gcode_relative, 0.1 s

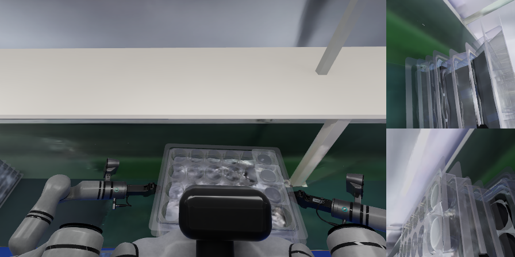R 245 -290 181, 48 75 -46, -8 -48 -87, 0. L 266 153 176, 23 -87 -45, -8 -47 88, 0. Camera -51 31 838, 69 1 -72, 1 -100 -1

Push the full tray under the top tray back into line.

T1 G91 G1 X-0.2 Y2.5 Z-0.2
T2 G91 G1 X-3.4 Y2.1 Z-0.5 A0.0 B0.1 C0.1 S0.0
